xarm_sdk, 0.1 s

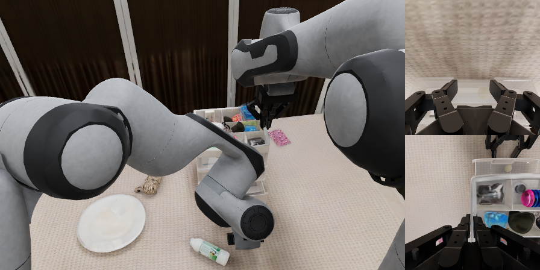R 597 -250 233, 0 0 -100, 1 100 0, 5. L 458 -143 28, 64 -1 -76, 1 100 0, 54. Camera -59 -19 799, 74 -5 -67, -9 -100 -3
right.set_servo_cartesian([596.9, -250.0, 232.9, -180.0, 0.1, 179.2])
right.set_gripper_position(47)
left.set_servo_cartesian([457.7, -143.2, 28.5, -179.6, 40.1, 179.7])
left.set_gripper_position(536)

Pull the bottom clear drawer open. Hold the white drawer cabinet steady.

right.set_servo_cartesian([596.9, -249.9, 232.9, -179.9, 0.1, 179.2])
right.set_gripper_position(0)
left.set_servo_cartesian([423.6, -143.3, 28.5, -179.7, 40.3, 179.5])
left.set_gripper_position(645)
